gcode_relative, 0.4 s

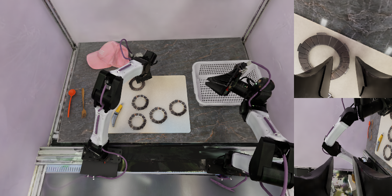R 298 -173 283, 49 87 4, 8 0 -100, 35. L 450 155 20, 42 26 -87, 50 -87 -2, 40. Camera -133 5 945, 44 10 -89, 11 -99 -6

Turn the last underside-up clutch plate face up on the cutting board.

T1 G91 G1 X0.0 Y0.0 Z0.0 A0.0 B0.0 C0.0 S36.0
T2 G91 G1 X1.3 Y0.1 Z0.6 A0.1 B-0.4 C0.1 S34.7
